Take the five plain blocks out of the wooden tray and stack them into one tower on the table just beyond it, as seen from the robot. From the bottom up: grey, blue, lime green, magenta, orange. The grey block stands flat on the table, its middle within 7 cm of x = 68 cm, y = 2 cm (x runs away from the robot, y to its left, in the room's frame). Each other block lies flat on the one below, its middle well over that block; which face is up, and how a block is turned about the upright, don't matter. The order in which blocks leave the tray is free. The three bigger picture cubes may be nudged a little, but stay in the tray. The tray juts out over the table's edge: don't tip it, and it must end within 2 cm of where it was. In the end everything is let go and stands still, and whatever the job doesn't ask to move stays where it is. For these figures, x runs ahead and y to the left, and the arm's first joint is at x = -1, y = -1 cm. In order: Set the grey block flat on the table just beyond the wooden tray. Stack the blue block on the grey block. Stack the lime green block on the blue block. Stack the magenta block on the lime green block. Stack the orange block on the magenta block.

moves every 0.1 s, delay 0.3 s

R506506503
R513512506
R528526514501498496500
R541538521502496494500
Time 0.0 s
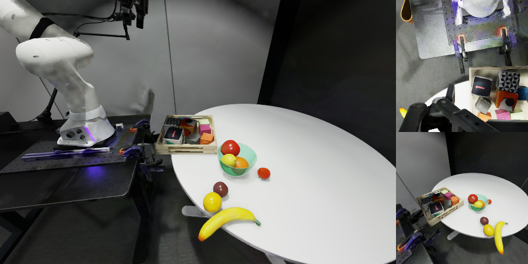C534 R450500392475597494505507600088e350442397

R551548527503493490500
R556554531504491488500
R557555532505490486500
R556554531506489486500
R549548527506491489500
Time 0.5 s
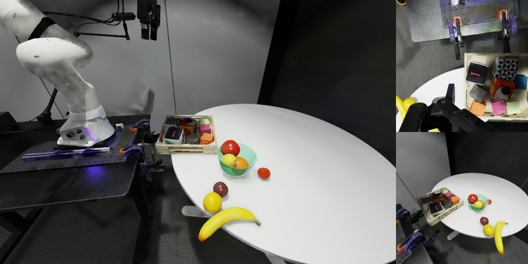C534 R462511397483598494501506600088e355441397

R543542524505493492500
R534531519504495495500
R528523516503496497500
R518513512503497498500
R512505509502498499500
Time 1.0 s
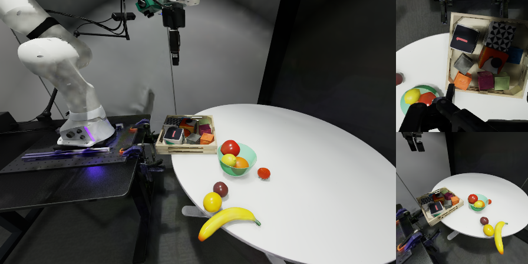C534 R481530406498600497492502600088e364438396

R508499506502498499500
R507496506502499499500
R507496505502499498500
R506496505502499499500
R505497505
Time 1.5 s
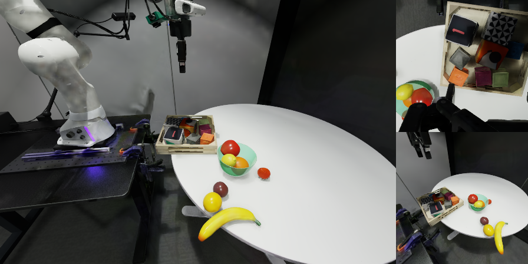C534 R485535409498600498490502599088e370437397

R504499503
R502500502
hold
hold
hold
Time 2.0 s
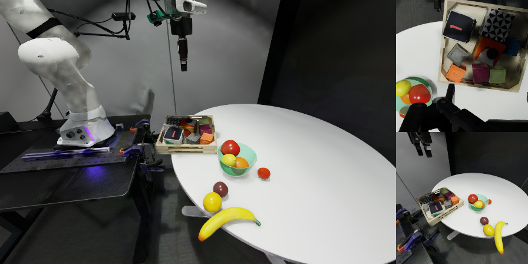C534 R486534410500600500489500599088e371437397

hold
hold
hold
R504500493500500499478
R509500486500500499478
R516510475500504500481
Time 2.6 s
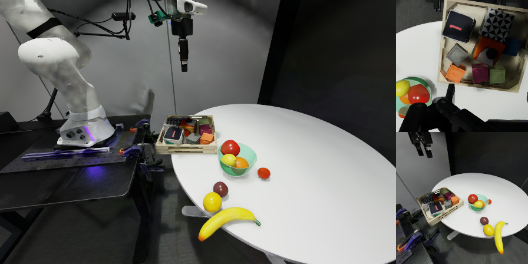C534 R487535410499600500489500599088e371437397

R522521464500508500491
R521548465500516500500
R517570470499522501500
R510587479499529501500
R504595487499534502500
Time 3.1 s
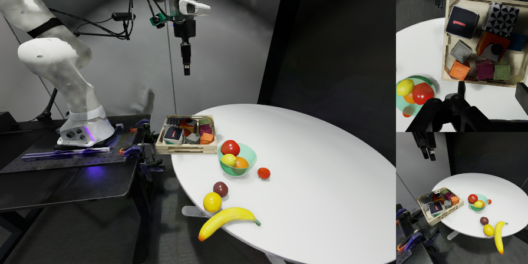C534 R490537405501600501493499600066e375436397

R501596491499536501500
R499594494499536501500
R499588495499530501500
R498583496499524500500
R499571497499517500500
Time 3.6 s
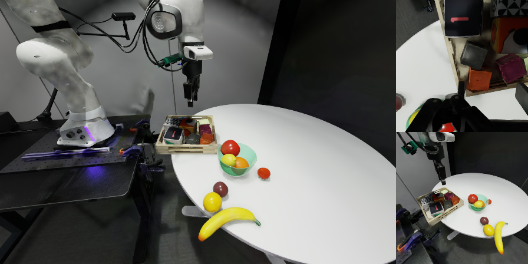C534 R495568399500600501528499596066e395437397

R499561497499511500500
R499545497499507500500
R500532498499504500500
R502520498499503499500
R502512498
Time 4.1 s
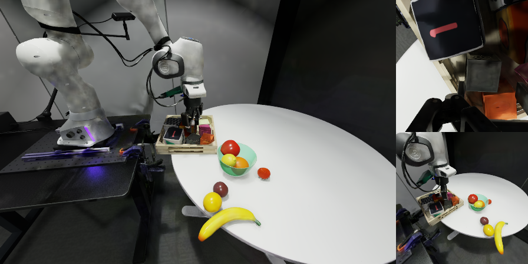C534 R494596398499600501550500587066e417444398

R502508498
R501506498
R500504498
R500502498
R500501498
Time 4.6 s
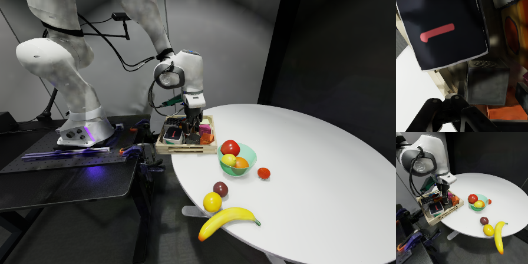C534 R495604398500600501551500586066e425448398

R500500498
R500500498
R499500498
R499500498
R499500498
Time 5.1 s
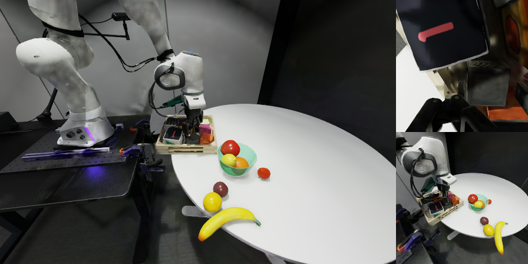C534 R495605398500600501552499586066e426449398

R498500498
R498500499
R498500500
R498500500
R498500501
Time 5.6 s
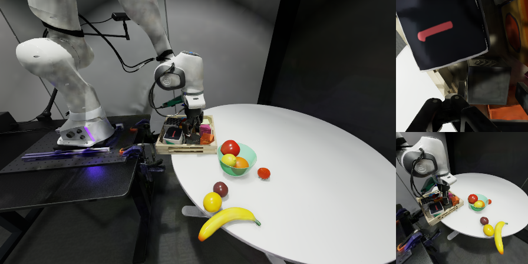C534 R495605398500600500553500585066e426449397

R498500501
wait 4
R500503500
R500507500500500499500
R500511500
R500514500
R500516500500500499500
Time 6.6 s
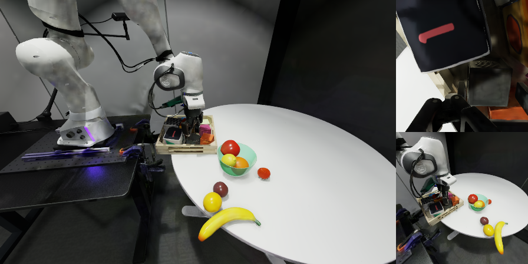C534 R495605398500600500553500585066e426449397

R501517499
R501513499500500499460
R501509499500500499460
R502505499500500500460
R502502499500500500460
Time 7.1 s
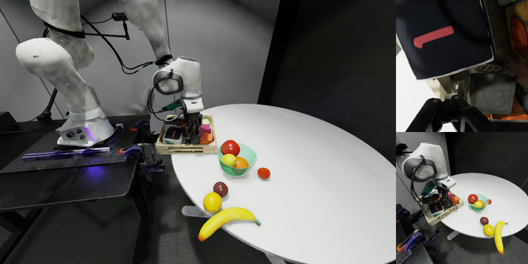C534 R494610398502600500553499585065e429451397

R500495500500500501460
R497487500500500503460
R497468500500500504490
R497450500500500506490
R500425501500499505490
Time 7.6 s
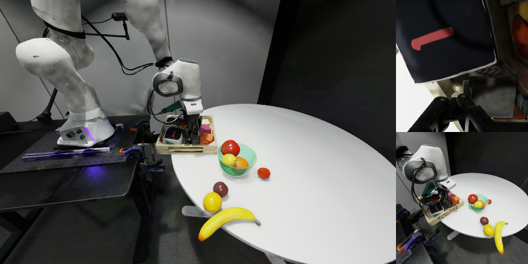C534 R494611398503600500553499585054e429451397

R503406502500498504490
R515401509500494502490
R527403516501490501490
R546423525501484501490
R561443532501479502490
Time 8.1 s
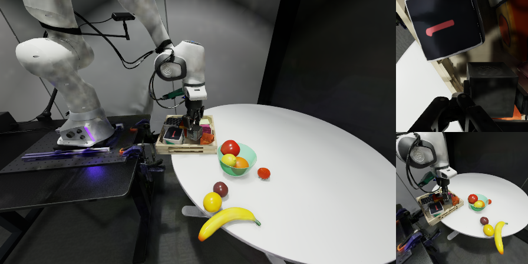C534 R496593398499600500552501585054e418444397

R574470538501475502490
R583490541501472503490
R586515542501471503490
R588532540500470504490
R578554535500472504490
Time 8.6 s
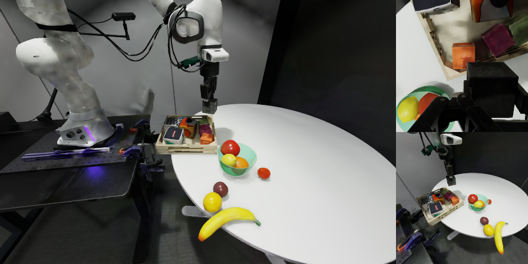C534 R515566407503600500535499594054e411442399

R570569531499473503490
R552579524499477503490
R541581519500481502490
R530572514500486501490
R522562511500490500490
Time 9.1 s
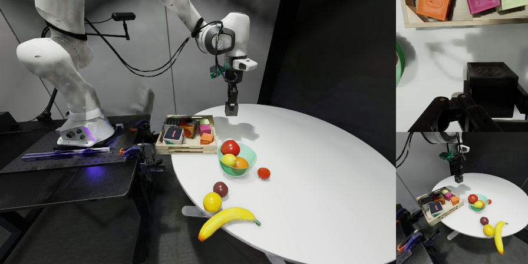C534 R541580419503600500504500600054e435456401

R517544509500493499490
R513530508500494499490
R511514507499495499490
R509504506499496499490
R508498506499496499490
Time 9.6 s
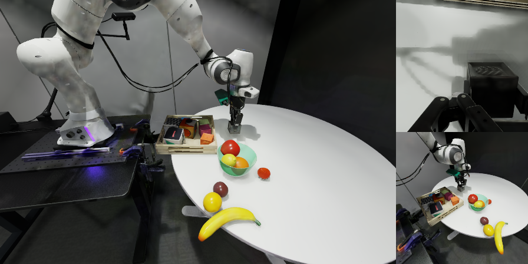C534 R548606421501600501493499600054e450473402

R507497505499496500490
R506497505499496500490
R505498504499496500490
R503499503499497500490
R501500502
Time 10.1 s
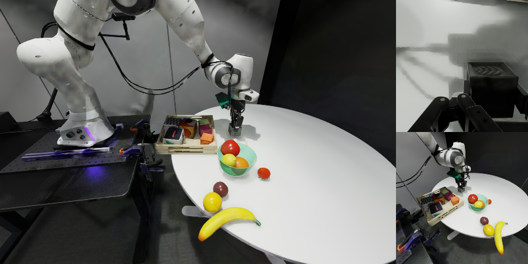C534 R549609422502600501492499600054e452476403

hold
hold
hold
hold
hold
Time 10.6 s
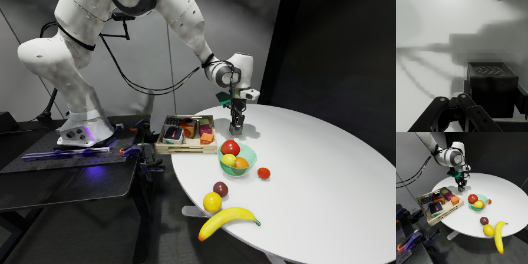C534 R550609423503600500488500599054e452477404

hold
hold
R498502501
R497505501500500502490
R494507501
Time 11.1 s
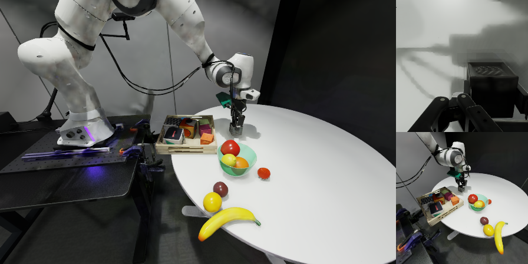C534 R550609423502600500489500599054e452477404

R493509501
R494510501
R493510501500500501490
R494507500
R494505500
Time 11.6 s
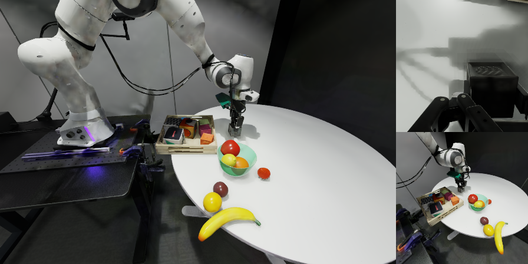C534 R549610423500600500489500599054e453477404

R495503500500500500514
R495503500500500500513
R495503500500500500513
R495503500500500500507
R496502500
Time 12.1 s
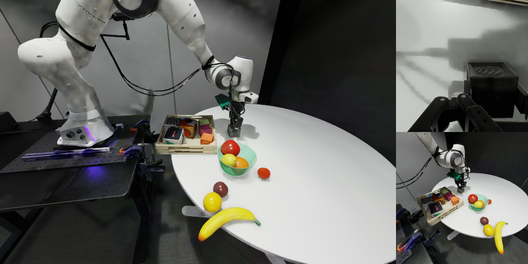C534 R548612423499600500489500599057e453478404

R496502500
R498501500
hold
hold
R501498501
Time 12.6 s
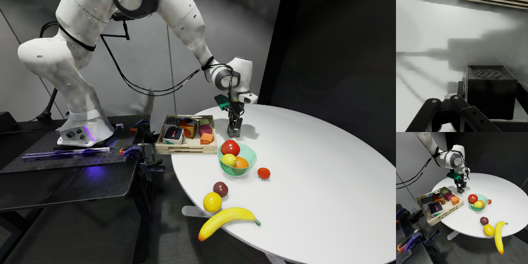C534 R547613423499600500489500599067e453478404

R501498500
hold
hold
R499490500
R499481500
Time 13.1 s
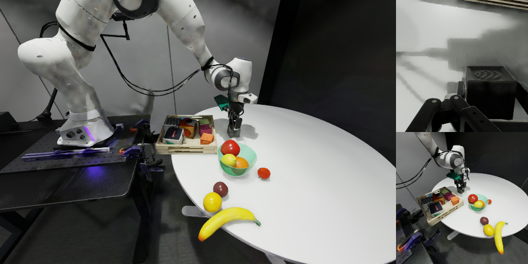C534 R547613423499600500488500599067e453478404

R490463502500498500500
R480449504500496501500
R454448510500482502500
R430452516500469503500
R416466518499457503500
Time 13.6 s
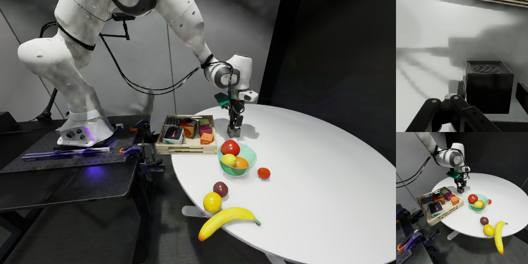C534 R548608423501600500488500599067e451475404

R413477515499449502500
R418486511499445500500
R423491508499444499500
R425494508499443498500
R426495509499442498500
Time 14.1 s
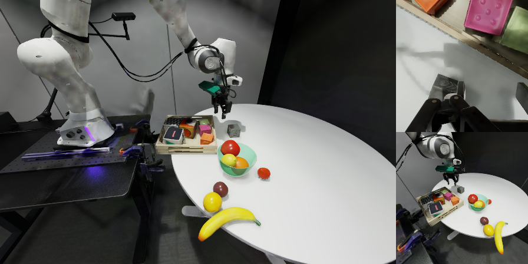C534 R526596431499600501447498585067e438458404

R425497511499448498500
R425498512499454498500
R438504509499467498500
R451510506499478497500
R474514501499488497500
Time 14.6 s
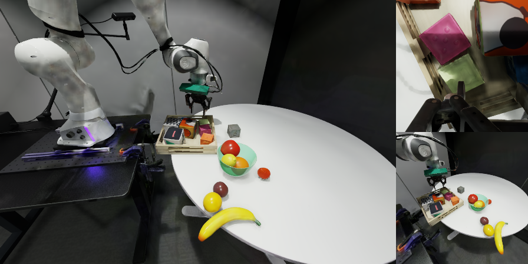C534 R497596438498600501405497531067e425448402

R490517500499493498500
R502514501499496498500
R507512503
R508512505
R508511506501500498500
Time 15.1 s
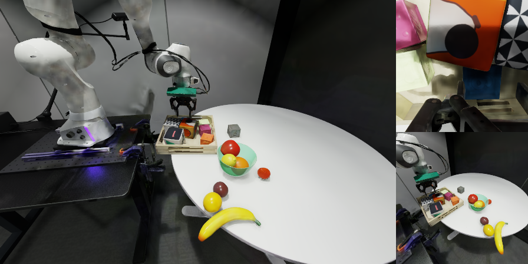C534 R480601439498600500400498508067e420445403

R509509506
R508507506
R508505506
R508503506
R508503506
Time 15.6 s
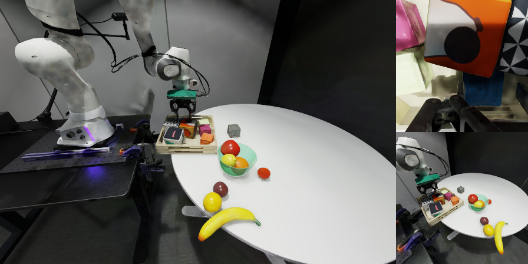C534 R480604438499600500400499506067e422447403

R508503506
R507503505
R507502504
R505502503
R503501501
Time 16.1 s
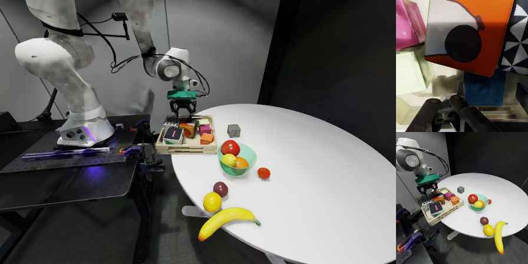C534 R481604439500600500400500507067e423447403

hold
hold
hold
hold
hold
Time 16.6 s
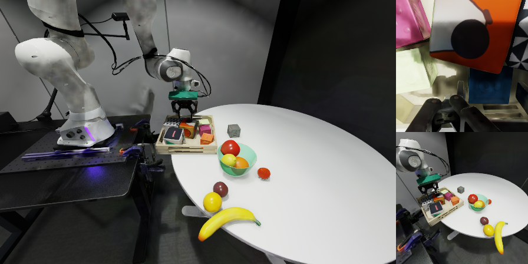C534 R482605440500600501400500507067e425448403

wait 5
R499503499
R499507499
R499510500500501499500
R499514501
R499516503
R499518503502500499500
R500514503502500499460
R501511503502500499460
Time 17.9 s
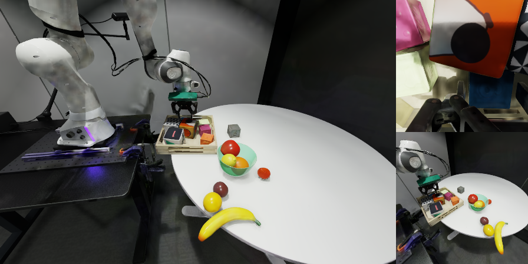C534 R482607439501600500400501507067e426449404

R502507503501501499460
R502505503501501500460
R500497504500501501460
R499489504500500503460
R503469503499502504490
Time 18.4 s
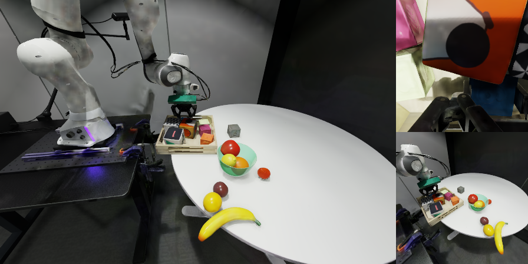C534 R482610439502600500400502507054e428450405

R506451501499504505490
R527435491498515503490
R544427483498525502490
R560438477498538501490
R569453477499548501490
